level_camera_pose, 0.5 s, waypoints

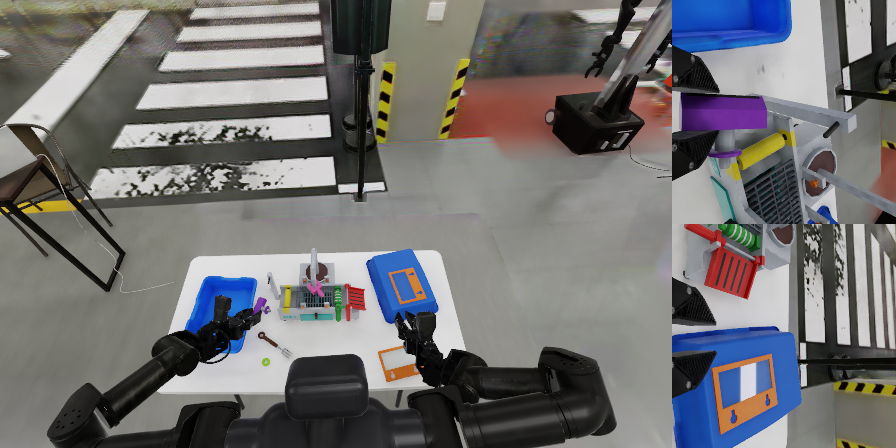R 209 1068 464, -14 54 83, 99 6 12, 22. L -323 1139 512, 35 65 68, 93 -16 -32, 32. Camera 1304, -2 77 64, 100 2 0
R552767366486554583599506512022 L419785378535565568593484468032

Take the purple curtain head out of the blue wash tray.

L449782363565563543561490422000
